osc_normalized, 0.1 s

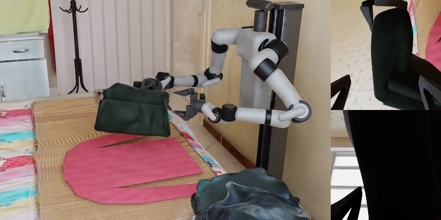R 522 -92 283, 75 66 1, 1 0 -100, 57. L 412 52 277, 71 -71 0, -1 0 -100, 87. Camera 1014 1651 910, -30 -88 -36, -95 33 0

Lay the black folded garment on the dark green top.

[0.005, 0.005, 0.001, 0.000, 0.000, 0.000, 0.62, -0.002, -0.009, 0.006, 0.001, 0.000, -0.005, -0.96]
